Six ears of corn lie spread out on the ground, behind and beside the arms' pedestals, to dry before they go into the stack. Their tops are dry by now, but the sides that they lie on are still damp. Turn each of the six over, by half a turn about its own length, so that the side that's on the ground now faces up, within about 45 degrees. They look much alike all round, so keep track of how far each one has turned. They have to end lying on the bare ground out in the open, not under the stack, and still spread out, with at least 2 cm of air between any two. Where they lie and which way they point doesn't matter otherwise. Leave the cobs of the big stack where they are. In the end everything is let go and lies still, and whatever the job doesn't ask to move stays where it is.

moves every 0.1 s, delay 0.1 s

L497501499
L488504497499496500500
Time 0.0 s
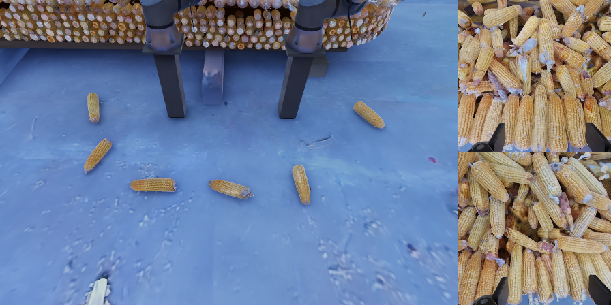C553 R598557613500589546600500500088 L415552614498586551600502501088

L474510494498492500500
L457516488497487499500
L439523481495481499500
L422530472494476498500
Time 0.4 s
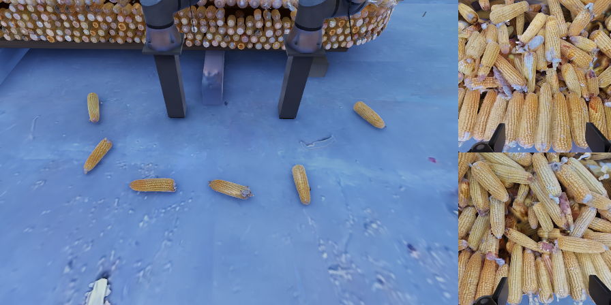C553 R598557613500589546600500500088 L410554612495587549600502506088

L409537460492471497500
L399543446491466496500
L393548431491462495500
L417538442493469496500
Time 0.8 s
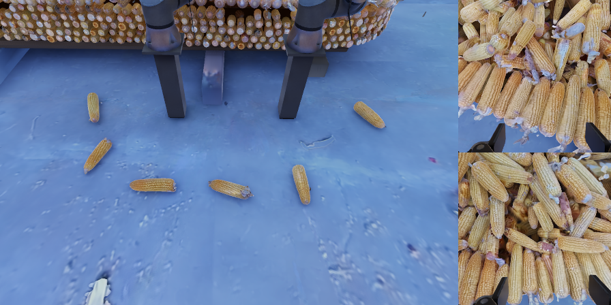C553 R598557613500589546600500500088 L389562604487590542596501529088

L418540430493467496500
L420544416492464495500
L418550396491459493500
L437540413493467494500
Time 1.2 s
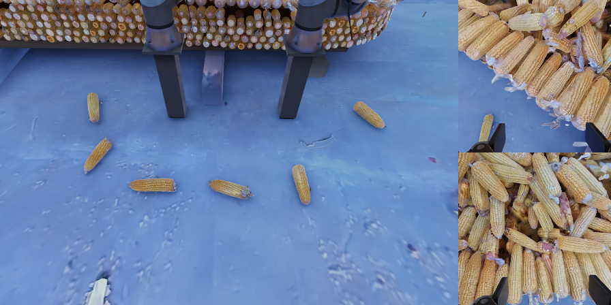C553 R598557613500589546600500500088 L368572587480593531584500555088

L442544400493464493500
L451546389494462491500
L464537410495469493500
L471541397495466492500
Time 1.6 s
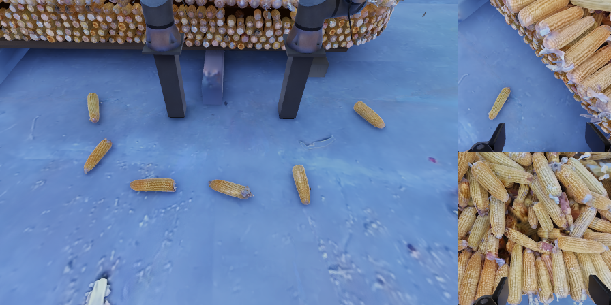C553 R598557613500589546600500500088 L353583563478596519563500577088

L481544387495463491500
L490549374495459489500
L496539399497467491500
L507540397497465491500
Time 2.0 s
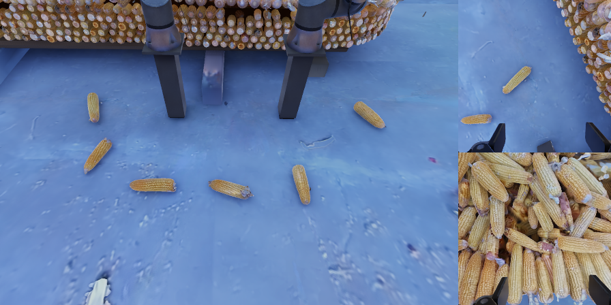C553 R598557613500589546600500500088 L348593536481598508538500593088

L517540398498465490500
L528542395499463490500
L537543396499462489500
L543541404500463489500
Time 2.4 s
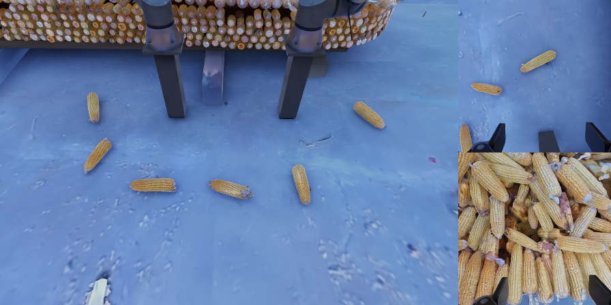C553 R598557613500589546600500500088 L351603512487599502509499600088

L547538416501466490500
L546533429501469491500
L543528443501474493500
L536522457501479494500
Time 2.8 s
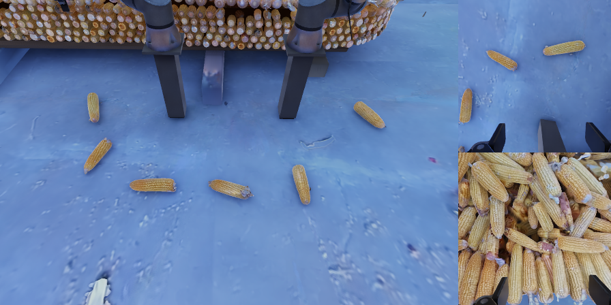C553 R598557613500589546600500500088 L361612490496600500480500598088

L527516470501485496500
L518510482501490497500
L510506490500494498500
L505503495500497499500
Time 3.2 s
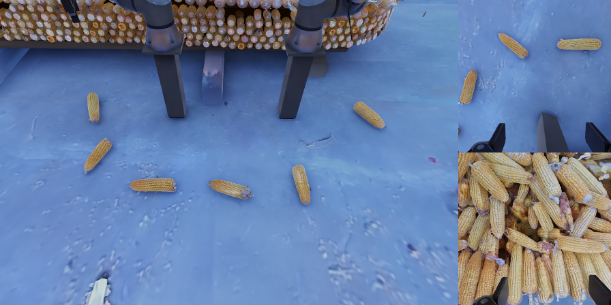C553 R598557613500589546600500500088 L368616482499600500466500594088

L503502497
L501501498
hold
hold
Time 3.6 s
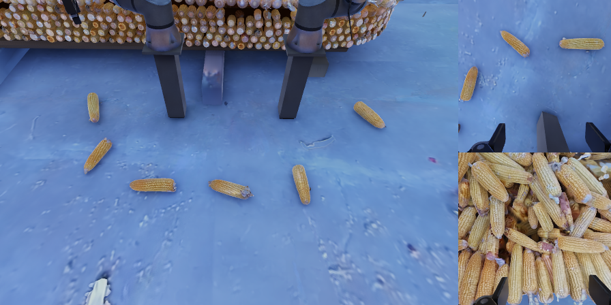C553 R598557613500589546600500500088 L369617481500600500464500593088

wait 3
R503501499500501500500
R511505497499505500500
R525510493497511501500
R541517487495518502500
R558524478492526503500
R573531468490533504500
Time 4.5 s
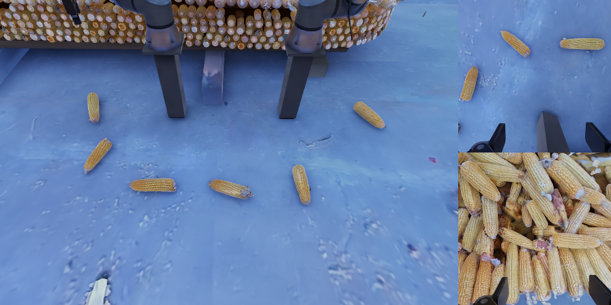C553 R603559612503590544600501492088 L369617481500600500464500593088

R585536456489540505500
R593541443488547506500
R598545429487552507500
R575536441490542505500
